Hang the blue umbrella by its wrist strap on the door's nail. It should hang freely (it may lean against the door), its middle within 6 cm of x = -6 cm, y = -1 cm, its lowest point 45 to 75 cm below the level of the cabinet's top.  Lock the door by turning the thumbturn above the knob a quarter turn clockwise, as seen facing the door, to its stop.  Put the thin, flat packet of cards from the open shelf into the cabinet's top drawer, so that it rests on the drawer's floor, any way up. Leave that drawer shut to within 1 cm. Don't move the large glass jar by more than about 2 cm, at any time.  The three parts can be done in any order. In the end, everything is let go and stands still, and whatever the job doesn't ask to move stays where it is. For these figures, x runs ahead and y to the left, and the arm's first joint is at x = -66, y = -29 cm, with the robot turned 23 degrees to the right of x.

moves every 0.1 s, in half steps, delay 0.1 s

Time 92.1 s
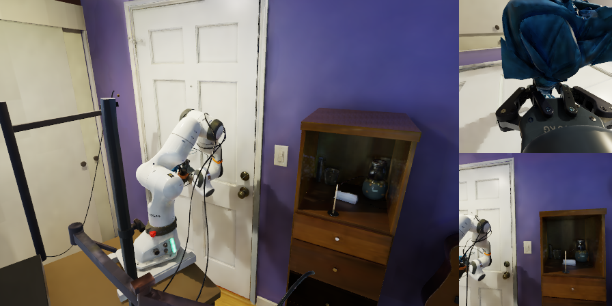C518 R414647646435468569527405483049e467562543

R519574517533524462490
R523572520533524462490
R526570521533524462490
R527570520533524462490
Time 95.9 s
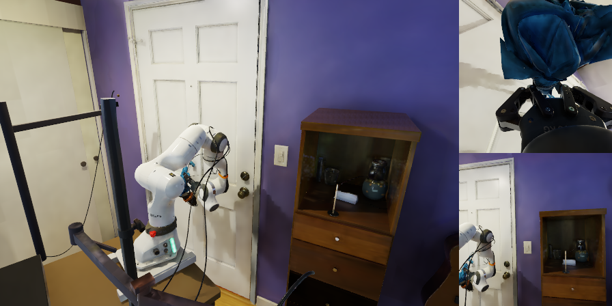C518 R426672648441472576466424445049e472580551

R503500501
R505502502
R506502504
R506502504
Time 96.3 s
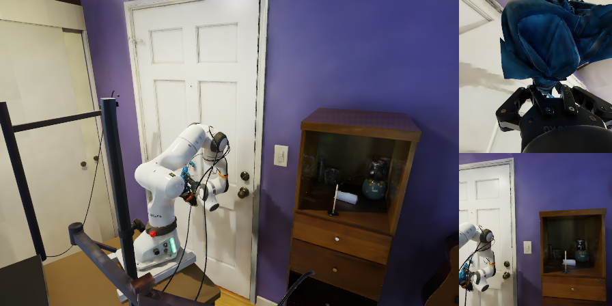C518 R426672648440473576465424446049e472579551

R507502505499500503514
R507502505
R508502507499500503517
R510498506502500504509
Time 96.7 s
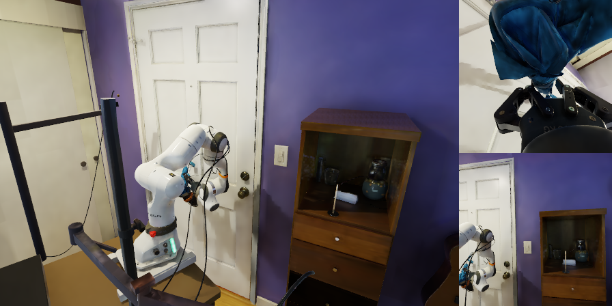C518 R426673648440474576465424446060e472579551

R516498510502500504510
R522500514502500504508
R528500517502500504514
R532500520502500504508
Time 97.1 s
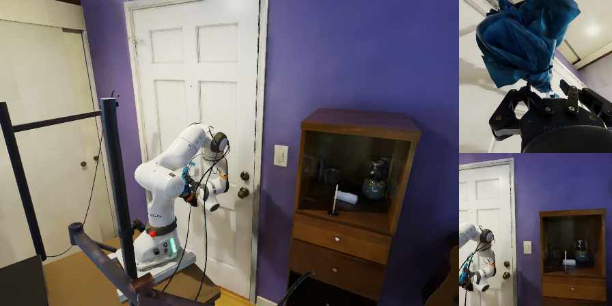C518 R427673648441474576464424446074e472579551

R532500516502498504513
R532500511503498505507
R530500494501498506505
R530498479503496505500
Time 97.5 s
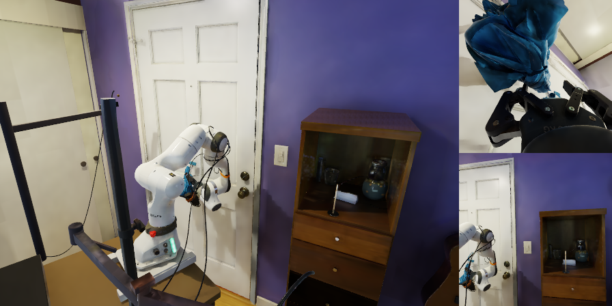C518 R431674649441475577463424447087e472580551

R530496466503496505500
R529492455503496507500
R530488448504498509500
R529484446504498509500
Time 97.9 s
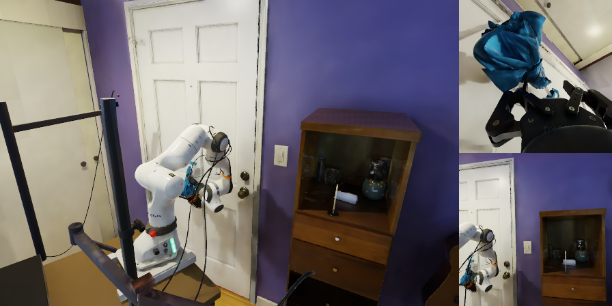C518 R434675645441476577463423448087e474579550

R533478444504500505500
R536474445503502501500
R550460443499512494500
R560448440496520487500
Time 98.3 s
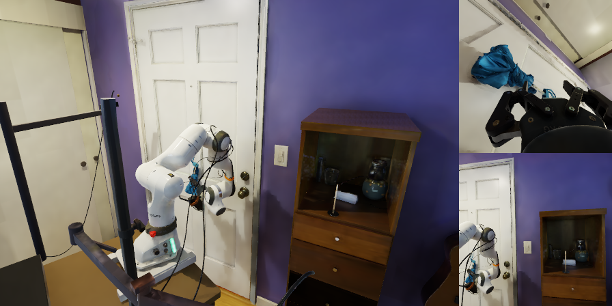C518 R439675637442478579462422450087e475575546

R553448450498520486500
R559444452494524483500e492406433
R563444452490528480500e480398427
R555450458491526482500
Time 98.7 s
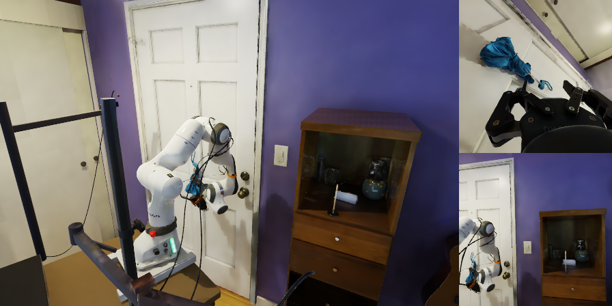C518 R446670631448484584453423456087e475566540

R558446454490528480500
R561446453488530479500
R555450458490526480500
R560446453490528478500
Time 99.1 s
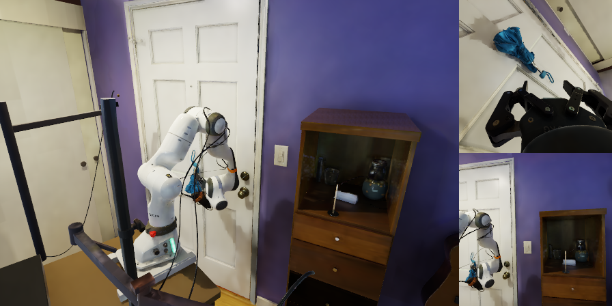C518 R455665624460495591440426469087e470554531

R565444451489530477500
R560450458490526480500
R561446455490526480500
R560446458490526480500
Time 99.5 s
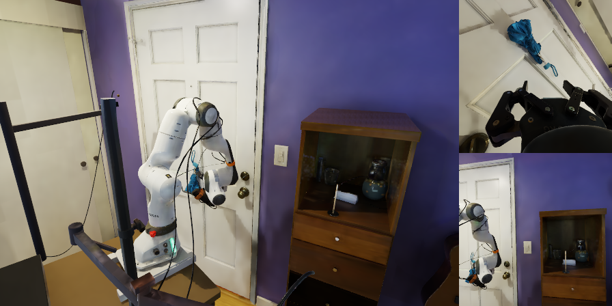C518 R463660618472505596430431484087e462542522

R559450461492524479500
R542458473497518484500
R538462477498514486500
R536468483498514487500
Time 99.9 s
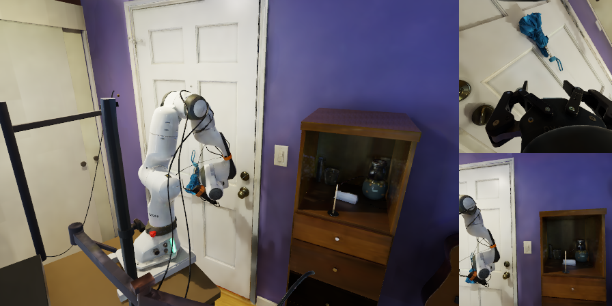C518 R470654612484512598423436495087e452535514

R538472486497512488500
R537474489499512489500
R533474491500510491500
R530476494500508491500
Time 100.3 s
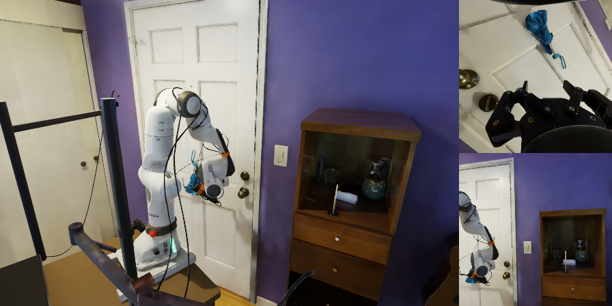C518 R473652609490516598420439502087e447532509

R529478495500508491500
R530478497500508491500
R528480498500508491500
R522482500501506493500
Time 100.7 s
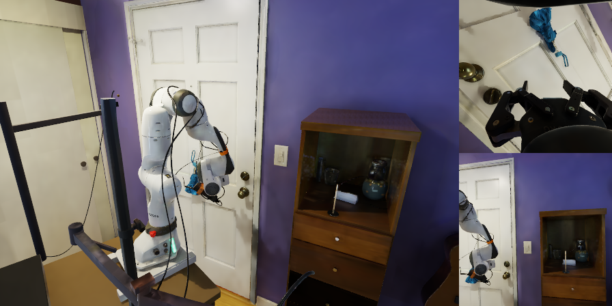C518 R475650607494518598419442506087e443530507

R518484505502502495500
R515486508
R516488510
R514490511
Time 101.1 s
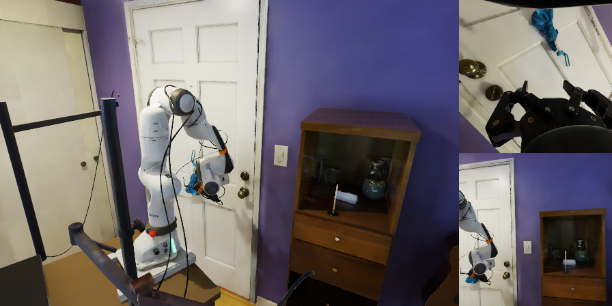C518 R476649606496519598418443508087e442530505

R514492511
R514492511
R510492511
R505494511
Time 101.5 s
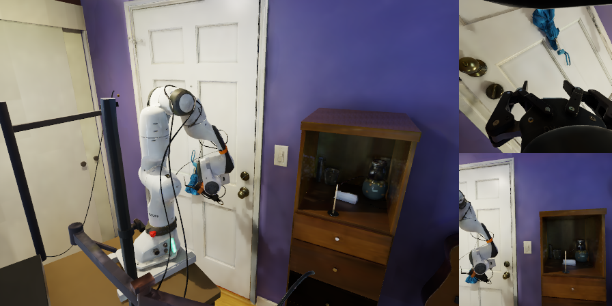C518 R478649606497518598418444508087e442530505

R500498509
R498502505
R496504502
R498506501
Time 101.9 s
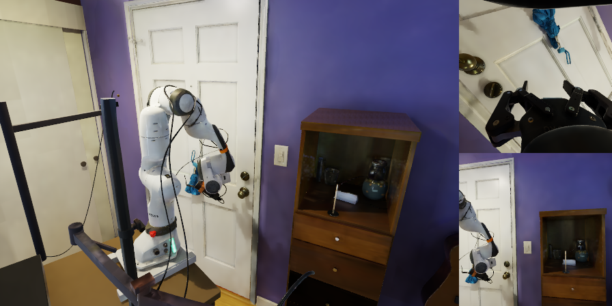C518 R478648607497518598417444507087e442530505

R497506499
R498506501
R500504500
hold
hold
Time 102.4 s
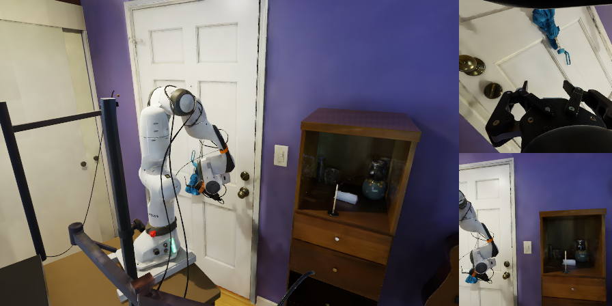C518 R478648607496518598418444507087e442530505

hold
hold
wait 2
R529508499502508504487
R558518501499514507487
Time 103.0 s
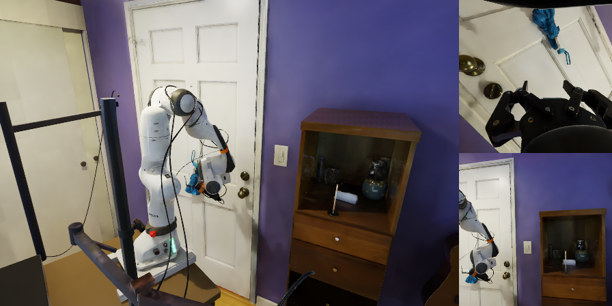C518 R478648607496518598418444507085e443530506

R585526501499520512490
R599532503498524514486
R605536505500526518486
R605538507498526519487
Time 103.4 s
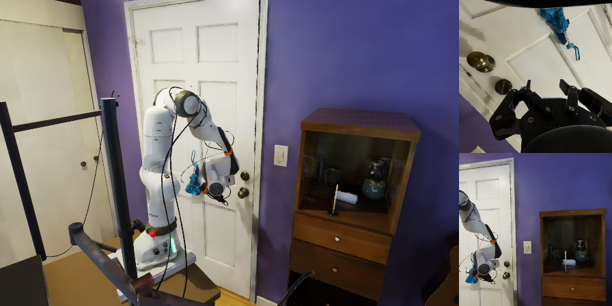C518 R488651607503518598420442513068e448532507

R604540508499526521485
R605538507499526521487
R605538507496528520491
R605540507496528520488
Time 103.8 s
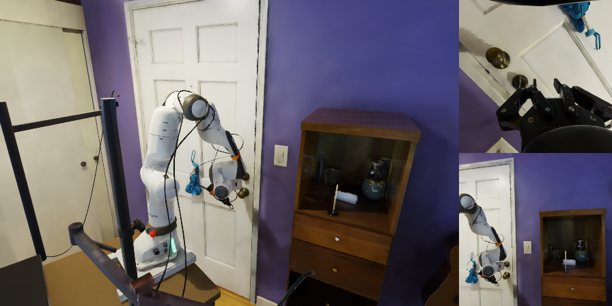C518 R505656607514518597426436522047e457536511

R602538509496526520488
R594536510496524520492
R566528508496518515500
R545524520495512513500
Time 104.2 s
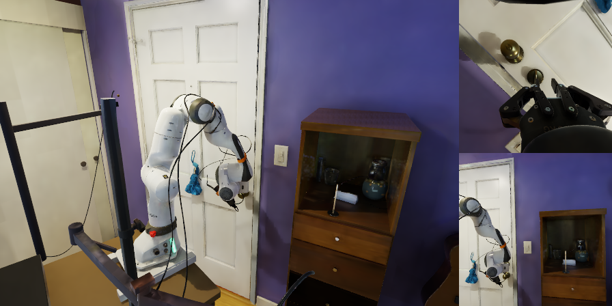C518 R518660608523519596433432529035e462539514

R530520530496510511500
R519514526496508511500
R514514533497506508500
R508514534497506508500
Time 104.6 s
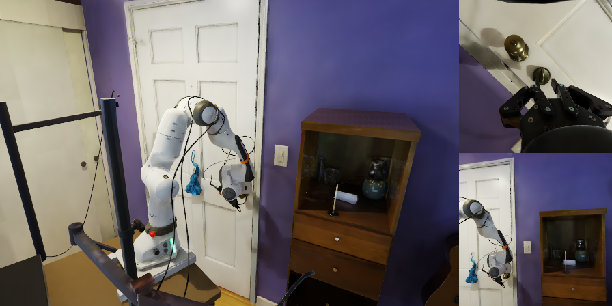C518 R521662610524519595434431531036e465542516

R508514534497506508500
R507512528495506509500
R505512524495504507500
R507510523496504506500
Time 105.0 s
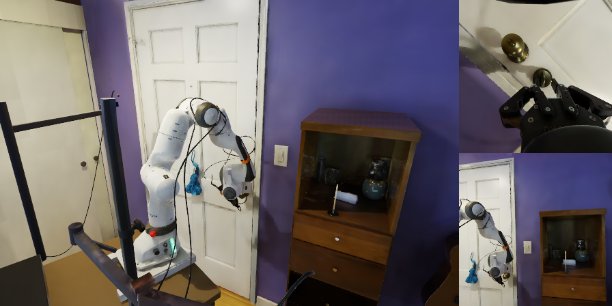C518 R522662614524519595434431531036e466543518

R507508523496506506500
R505510524497506508500
R503510525495506509500
R501510521495504507500
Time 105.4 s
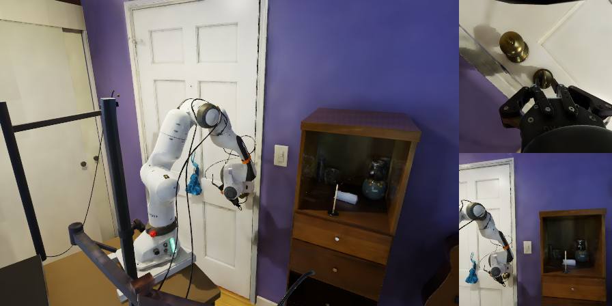C518 R523663616524519595434431531036e467544519

R501508515496504506500e502502504
R501506511496506506500e500500500
R501506506496506506500
R504506503496506506500
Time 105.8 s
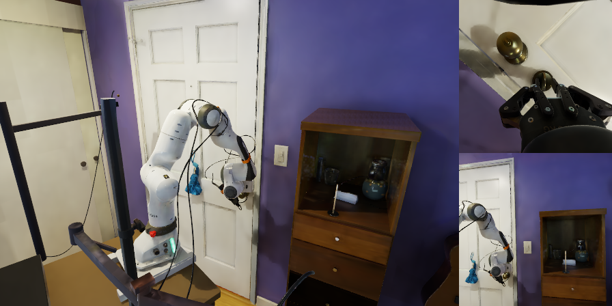C518 R523663618524520595435431531036e468545520

R504506500496506506500
R503504501498504505500
hold
hold
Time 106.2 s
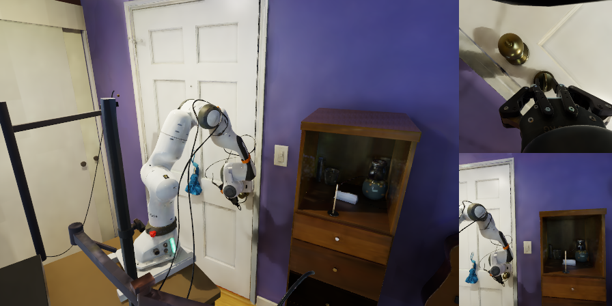C518 R523664618525521594436430533036e468545520

hold
hold
hold
hold
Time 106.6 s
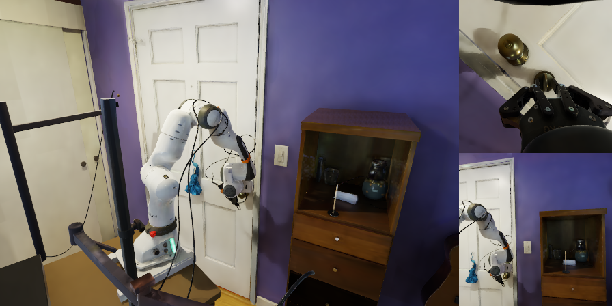C518 R524664618525522594437429533036e468545520

hold
hold
R498498501500500500464
R498498501500500500464
R498498501500500500468
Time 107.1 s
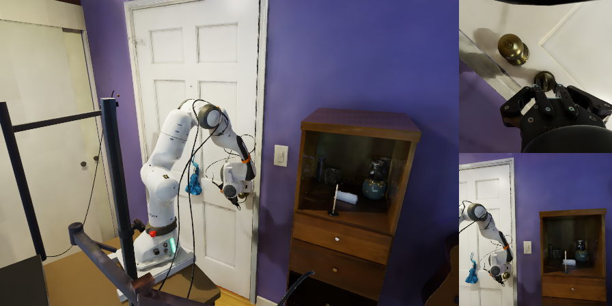C518 R524664618525522594438429533027e468545520

R500498500499500498478
R500498500499500498489
R503500496499500498493
R503500496499500498493
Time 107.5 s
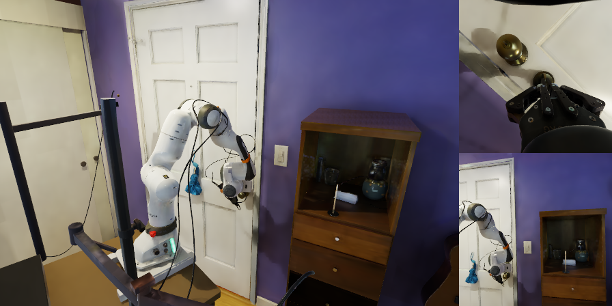C518 R523664619525521594437429533007e468545519

R503500496499500498493
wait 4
R503500496506500513493
R501500497513500527493
R502500499520500537493
R502500499524498541493
R502500499528498544493
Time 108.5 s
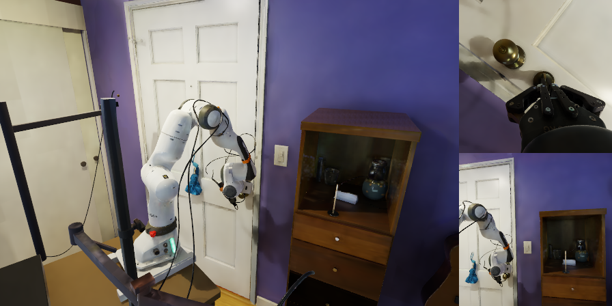C518 R523664619524520595448420530007e469545519

R502500499529498546493
R502500499529498546493
R502500499529498546493
R502500499529498546493
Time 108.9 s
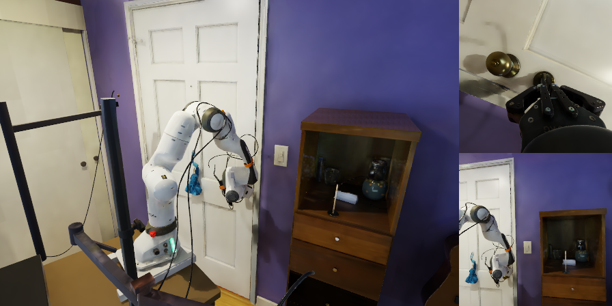C518 R523664619521513597468407519007e473548518

R504500498529498546493
R504500498529498546493
R504500498529496546493
R504500498529498546493
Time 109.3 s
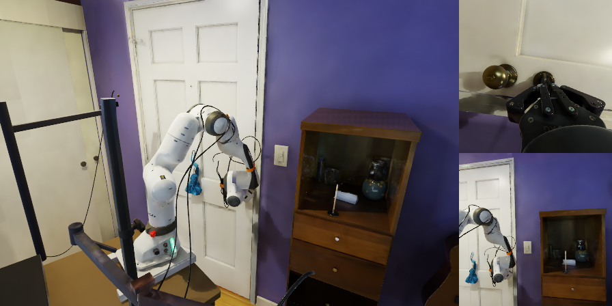C518 R523663619519505598491401507007e477551518

R504500498529498546493
R504500498529498546493
R504500498529498546493e545540483
R504500498530498548493e547542482
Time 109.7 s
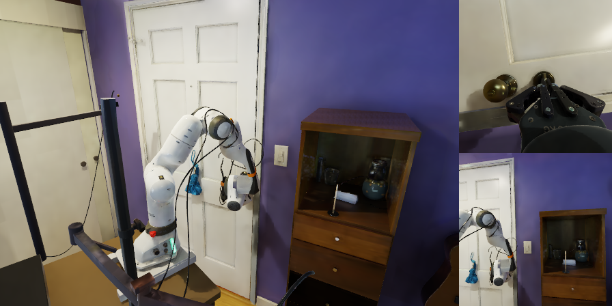C518 R523663619519497598514401494007e482555517

R504500498532498547493
R504500498532498547493
R504500498532498547493
R504500498531498545493
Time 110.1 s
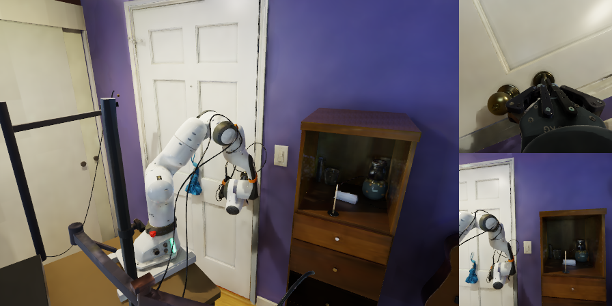C518 R523663619521489597537409482007e487559514

R504500498529498546493
R504500498529498546493
R504500498530498548493
R504502498523498533493
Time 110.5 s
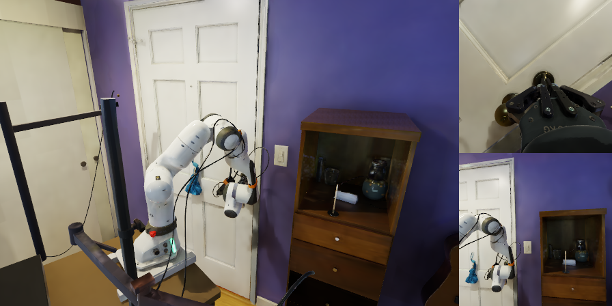C518 R523663619524482595557423471007e490563513

R504502498517500521493
R504502498510500511493
R504502498507500505493
R504502498507500505493
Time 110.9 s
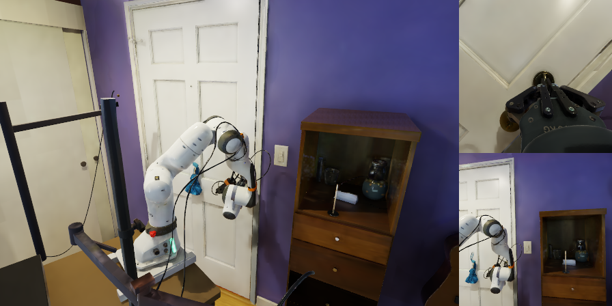C518 R523663619526479594564430467007e492566512

R504502498507500505493
R504502498506500504493
hold
hold
